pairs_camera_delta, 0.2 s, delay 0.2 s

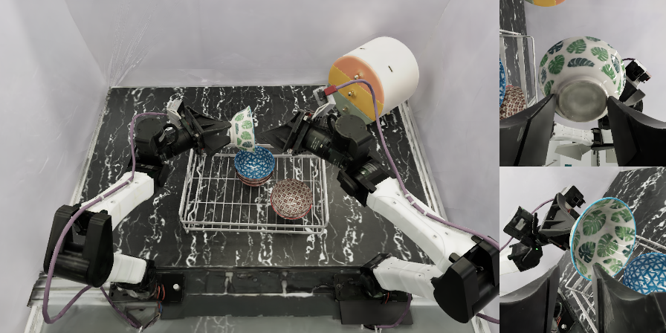R 46 -80 784, -79 -50 36, 48 -13 87, 36. L -61 -90 854, 84 -46 28, -1 -54 -84, 55. Camera 960, -2 -52 -85

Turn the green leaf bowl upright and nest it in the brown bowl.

R: position x=-18 y=-13 z=+2 rotation rx=+0.0 ry=-2.6 rz=-3.4 grip=+1 | L: position x=+0 y=+0 z=+1 rotation rx=-0.1 ry=+0.0 rz=+0.0 grip=-15
